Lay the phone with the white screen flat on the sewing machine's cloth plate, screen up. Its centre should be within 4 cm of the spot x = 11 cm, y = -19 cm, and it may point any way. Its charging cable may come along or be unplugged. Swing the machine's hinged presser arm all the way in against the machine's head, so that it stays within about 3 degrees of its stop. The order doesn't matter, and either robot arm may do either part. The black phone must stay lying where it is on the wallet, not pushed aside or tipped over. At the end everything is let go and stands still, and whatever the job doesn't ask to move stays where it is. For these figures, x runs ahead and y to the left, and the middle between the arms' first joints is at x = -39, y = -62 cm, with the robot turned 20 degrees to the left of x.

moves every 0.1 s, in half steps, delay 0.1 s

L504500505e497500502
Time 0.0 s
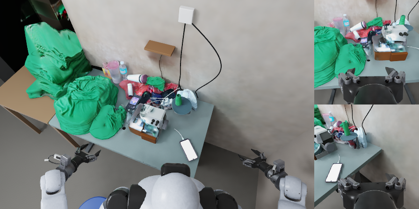C557 R632766342470559575593502535090e625735202 L411762348534556575591501458090e411734207

L514498515503506500500e487500513
L532496528503514500500e472500526
L547496542504518499500e459500539
L563494552506524501500e449498552
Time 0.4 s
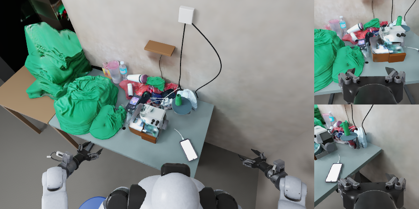C557 R632766342470559575593502535090e625735202 L417762354539555574587503451090e406734212

L579492560507528502500e442494565
L594490566510532503500e436490580
L610490564510536503500e434484594
L622490560508540504500e434476607
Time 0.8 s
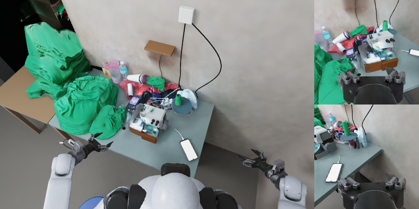C557 R632766342470559575593502535090e625735202 L439759368556551565572509431090e393731231

L633492554506542505500e436468620
L640494546508544507500e444460630
L644498535507546509500e454450637
L644506522506546511500e466438643
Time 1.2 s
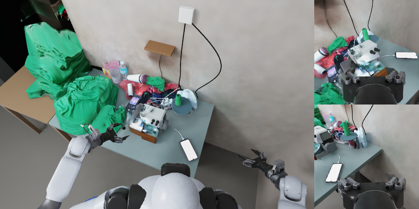C557 R632766342470559575593502535090e625735202 L467758377571552547546517413090e383721257

L644512510505546514500e480428644
L637520497504544515500e496420645
L629526486502542516500e514414641
L615536479503540518500e529404635
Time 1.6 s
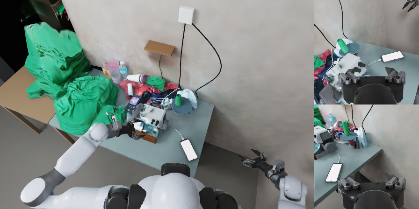C557 R632766342470559575593502535090e625735202 L492761377577557528518522404090e382708282

L598542472504540522500e544398625
L582548469503538523500e560398616
L568550470502534526500e572398606
L549552472502530526500e583400590
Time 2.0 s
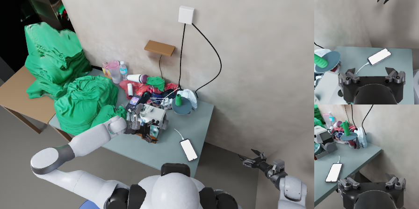C557 R632766342470559575593502535090e625735202 L512771370571570507485525404090e395685308

L535552473504528525500e589404575
L518552478504524525500e593410562
L509548483504520525500e595418550
L499544488504518525500e593428539
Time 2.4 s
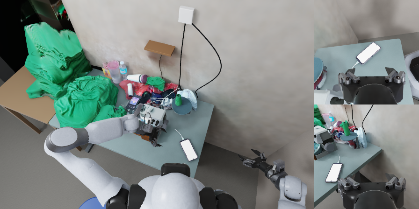C557 R632766342470559575593502535090e625735202 L517781365559581498465523409090e413668321

L492538493504516522500e589438530
L489532499505512519500e580446519
L486526501505510516500e570456512
L486518501504508515500e556468507
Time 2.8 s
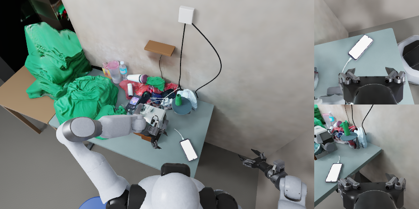C557 R632766342470559575593502535090e625735202 L515787364547588496454521414090e427658325

L488512504503506510500e541478504
L494506505502504506500e525486503
L495504504e510494500
hold
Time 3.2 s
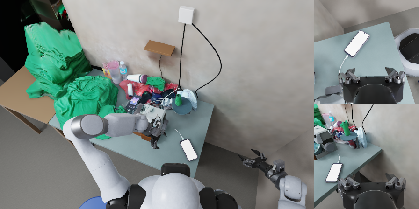C557 R632766342470559575593502535090e625735202 L514788364544590496451520415090e433655326

hold
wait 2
L504504502501504502500e503504508
L515518503501516507500e518520529
L535536506499534516500e538542559
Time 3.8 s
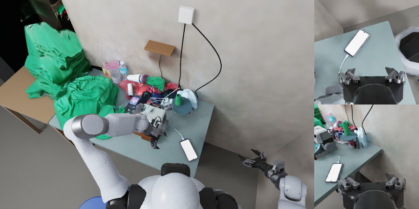C557 R632766342470559575593502535090e625735202 L514789365541591494446519418090e436658330

L555552513500546520500e557568583
L580560521500552520500e569594596
L601564523502552519500e578620597
L622562524504548515500e581640589
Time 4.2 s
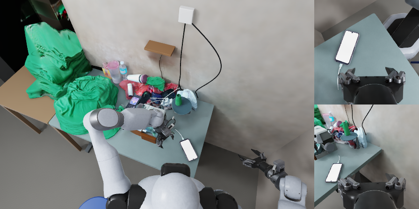C557 R632766342470559575593502535090e625735202 L530803368518597483415507447090e450678347

L632556519502538509500e584652572
L631552515499526506500e582654553
L616546509498514504500e574648534
L594538500496506501500e561630516
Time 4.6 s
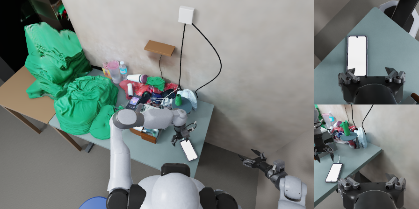C557 R632766342470559575593502535090e625735202 L550812371508598481407501464090e463701356

L568528496493500501500e544600504
L540518497496498501500e527562499
L519508498e512526499
L504500499
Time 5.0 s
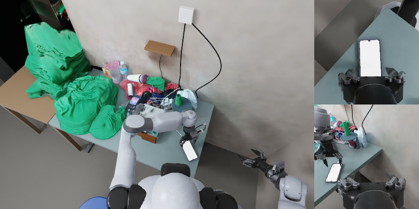C557 R632766342470559575593502535090e625735202 L559817370508597479406500465090e471717358

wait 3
L498504501
L497508500
L497510500
L497510500
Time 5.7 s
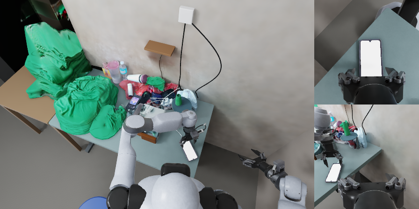C557 R632766342470559575593502535090e625735202 L559817370508597479407500464090e471717358

L496510501
L496512501e503492500
L496512501e503490500
L496508501
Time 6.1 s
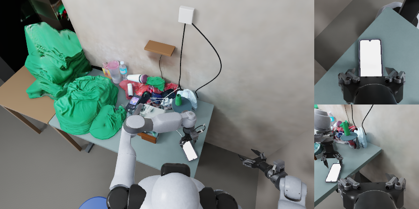C557 R632766342470559575593502535090e625735202 L559819370508597479407500464090e471717358

L497508500
L500510500
L499512498
L499512498
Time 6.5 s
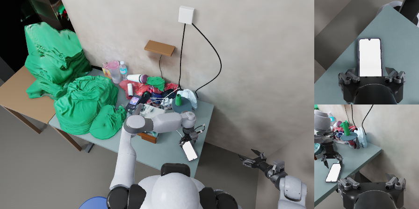C557 R632766342470559575593502535090e625735202 L558821370508597479407500464090e471717358

L499508498
L500510500
L502512499
L500512497
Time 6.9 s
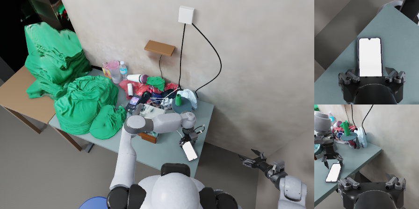C557 R632766342470559575593502535090e625735202 L558822370508597479407500464090e471718358

L499510498
L500510500
L500512500
L500510500
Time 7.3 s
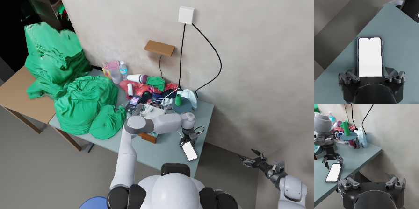C557 R632766342470559575593502535090e625735202 L559824370508597479407500464090e471719358

L499508498
L499508498
L499510498
L499512498
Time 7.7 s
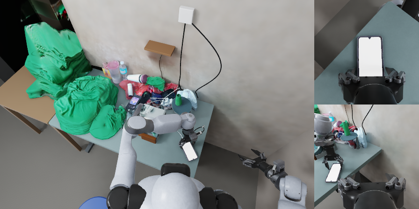C557 R632766342470559575593502535090e625735202 L558825370508597479407500464090e472720358

L500512500
L502510499
L500500500
hold
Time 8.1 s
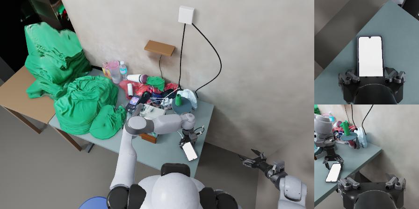C557 R632766342470559575593502535090e625735202 L559825371508597479407500464091e472720358

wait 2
L500500500
L500498500
L500498500500500500477
L500498500500500500477
L500500500500500500483
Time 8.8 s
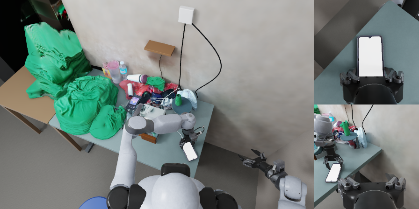C557 R632766342470559575593502535090e625735202 L559825371508597479407500464080e472720358

L499502498500500500489
L499502498500500500488
L499502498500500500488
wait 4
L491482485500488500490
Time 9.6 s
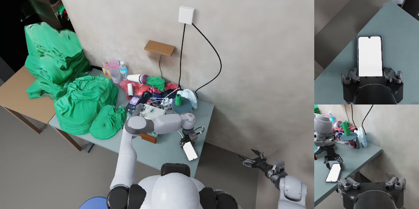C557 R632766342470559575593502535090e625735202 L559825371508597479407500464080e470719358

L482464471500476500490
L485452468499470498490
L491452472500466497490
L486456475502464499490
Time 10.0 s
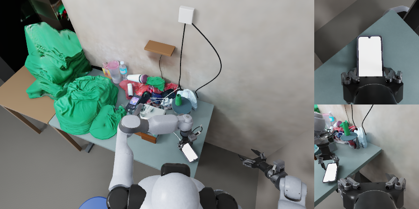C557 R632766342470559575593502535090e625735202 L554819365512597481417499444080e462716358

L480456475502464499490
L478454479500464497490
L474452480499464498490
L472452484500466497490
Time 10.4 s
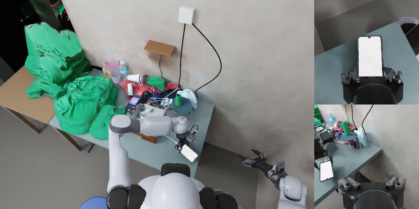C557 R632766342470559575593502535090e625735202 L548810361517597485438499422080e450710356

L469450486500466497490
L461452489502464499490e474364480
L453454498503464500490e491330472
L437458511505464504490
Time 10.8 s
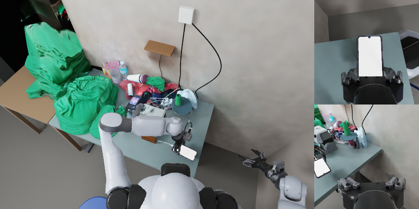C557 R632766342470559575593502535090e625735202 L543802358522597488458499409080e443697352

L433460514504464505490
L435460507502464503490e476398450
L436456512504464502490e474404444
L433454512501464502490
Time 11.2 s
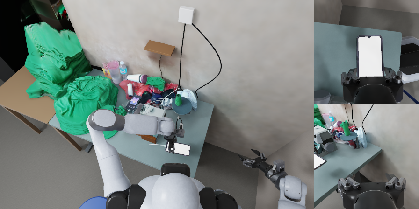C557 R632766342470559575593502535090e625735202 L530794359523597496484499401080e438675343

L432454510501462502490
L430452511503462500490e466426430
L427450511503464500490
L423446514503464500490
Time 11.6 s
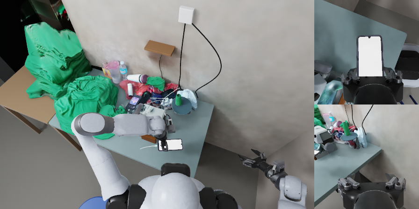C557 R632766342470559575593502535090e625735202 L514784361523597503515499401080e430660328

L420446511500462500490e471434414
L416442512501462502490e481430404
L411440516504462502490
L408436516503462500490
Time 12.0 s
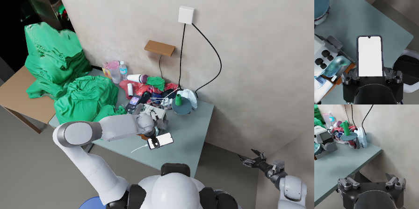C557 R632766342470559575593502535090e625735202 L499775363521597508538499407080e426650312

L407436514502462499490e501440390
L404434516503464500490e518440390
L402432518504466502490
L404432516503466500490
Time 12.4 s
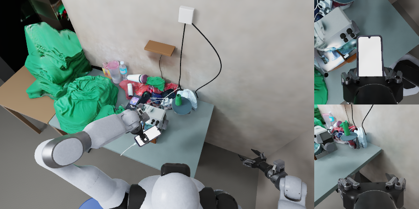C557 R632766342470559575593502535090e625735202 L480763364518597513560499420080e427640293

L405432518502468499490e543458416
L401432519503468500490e556460426
L399430520504468502490
L404432519503470500490
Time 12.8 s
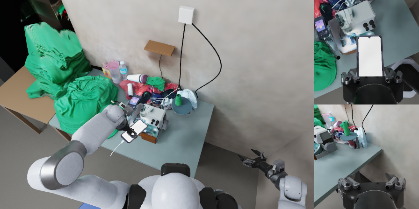C557 R632766342470559575593502535090e625735202 L462750366516597516576499435080e434633278

L404432519503474500490e555476463
L438456515502484503490e544482481
L473480511502494503490
L498496501
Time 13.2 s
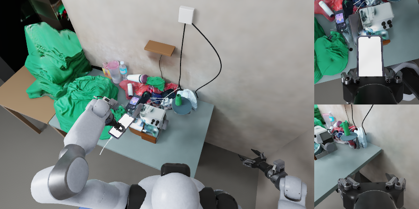C557 R632766342470559575593502535090e625735202 L449742368513597518583500444080e440630273

L501496502
L500496503
L500496503
L501496502
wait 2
L499502506e502500506
L496508521499496498490e508498527
L492522545498494497490e519498557
L483534566498492497490e527502588
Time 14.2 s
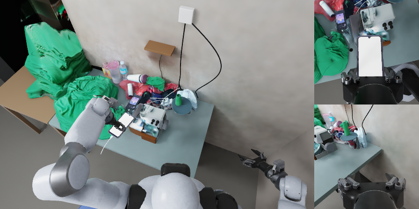C557 R632766342470559575593502535090e625735202 L449744374514597518584497446080e442631282

L479548580498492497490e535508610
L474562594497492500490e540520626
L473578605498494501490e545536640
L473590609500496503490e549552644
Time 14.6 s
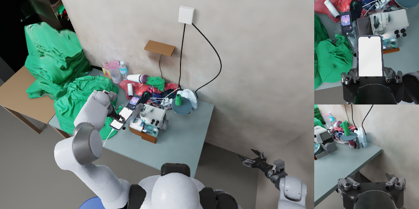C557 R632766342470559575593502535090e625735202 L445757394515597518587496450080e450637306

L478602606e550568643
L486612602499502506490e548582637
L492616595501504507490e546592624
L503614582501506504490e542594607
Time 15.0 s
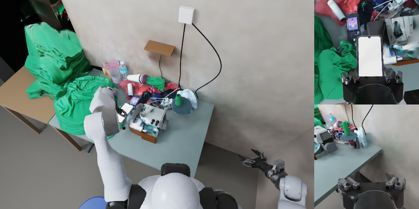C557 R632766342470559575593502535090e625735202 L443776411513597518587498450080e458649328

L507606568502508503490e537592587
L512594551501510502490e533582568
L513574536501508502490e524564547
L507544522e514540527
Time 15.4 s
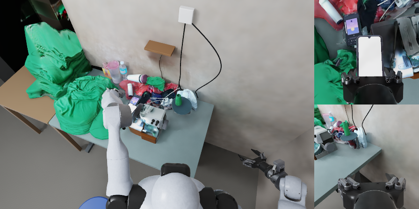C557 R632766342470559575593502535090e625735202 L446795422514597519584499445080e464663342

L501518512e506516511
L499502506
hold
hold
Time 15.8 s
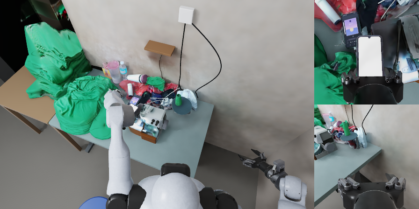C557 R632766342470559575593502535090e625735202 L447797424513597519583499445080e464667345

hold
L502502499
L503506498
L505506496e467492493
L506506495e454490490
L512502496
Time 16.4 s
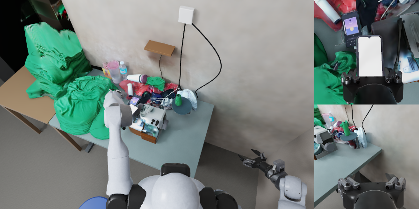C557 R632766342470559575593502535090e625735202 L447798423513597519583500445080e461666344

L512504496
L506506495e464496493
L508506494e455496492
L514504495
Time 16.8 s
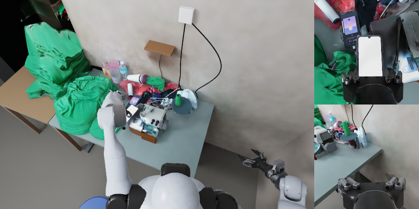C557 R632766342470559575593502535090e625735202 L448799422513597519583500445080e456666343

L513502497
L508502497
L508504497e469500493
L511504494e465500491
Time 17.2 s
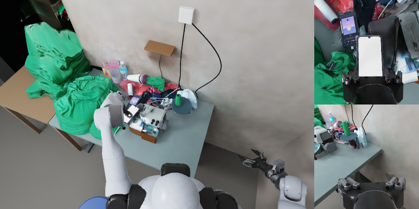C557 R632766342470559575593502535090e625735202 L449800422512597519583500445080e453665342

L514504495
L512502496
L508500497
L509500495
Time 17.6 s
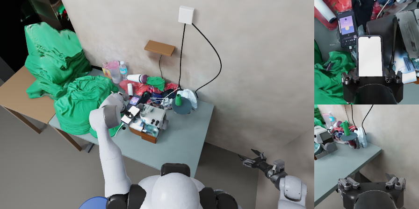C557 R632766342470559575593502535090e625735202 L450800421513597519583500445080e449665341

L512500496e484498495
L514500495500502500490e481498495
L510500497
L510500497
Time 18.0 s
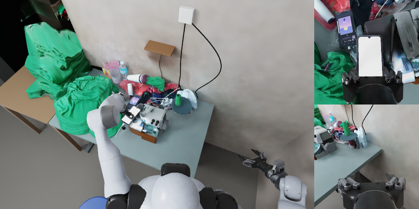C557 R632766342470559575593502535090e625735202 L452801420513597519583500444080e448665341

L508500497
L511500494
L512500496
L510500497
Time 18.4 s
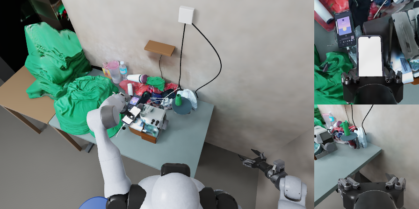C557 R632766342470559575593502535090e625735202 L453801420513597519583500444080e448665341

L510498497
L512498496e489498496
L514500495e489498496
L514500495
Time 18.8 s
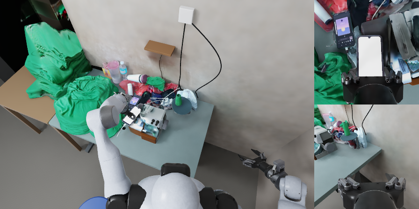C557 R632766342470559575593502535090e625735202 L454801419513597519583500444080e448664340

L509500495
L509500495
L512500496
L512498496
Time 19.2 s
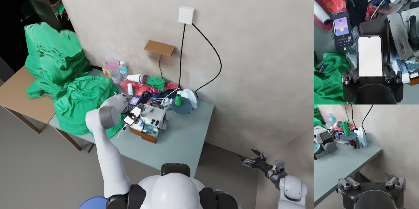C557 R632766342470559575593502535090e625735202 L456801419513597519583500444080e447664340

L512498496
L512500496
L512500496
L512500496
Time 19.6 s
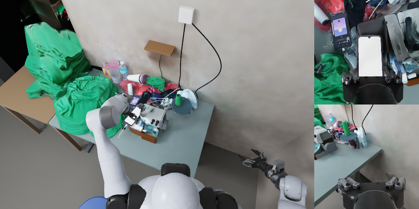C557 R632766342470559575593502535090e625735202 L457801418513597519583500444080e448664340

L512498496
L512500496
L512500496e492498496
L511500494e490498497
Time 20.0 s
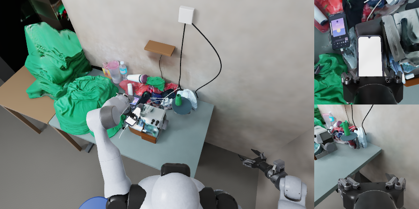C557 R632766342470559575593502535090e625735202 L458801418512597519583500444080e448663340

L514500495
L517500492
L500500500500500500490
hold
